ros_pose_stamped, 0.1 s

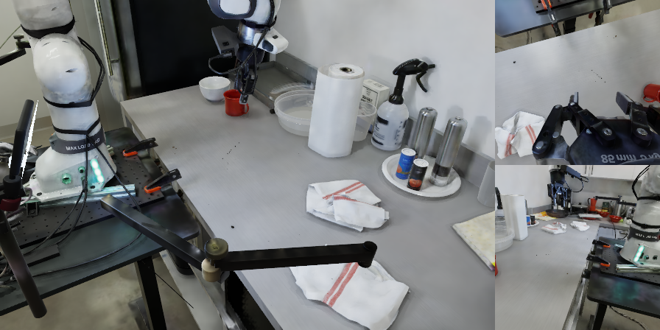R 431 -89 257, -13 19 -97, 30 94 14, 72. Camera -96 -997 740, 43 70 -57, 86 -52 0
pose: {position: {x: 0.4307, y: -0.0889, z: 0.2566}, orientation: {x: -0.147, y: -0.982, z: -0.084, w: 0.081}}
gripper: {position: 0.0720}

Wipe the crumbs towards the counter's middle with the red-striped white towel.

pose: {position: {x: 0.4893, y: -0.1678, z: 0.2164}, orientation: {x: -0.150, y: -0.986, z: -0.034, w: 0.064}}
gripper: {position: 0.0695}
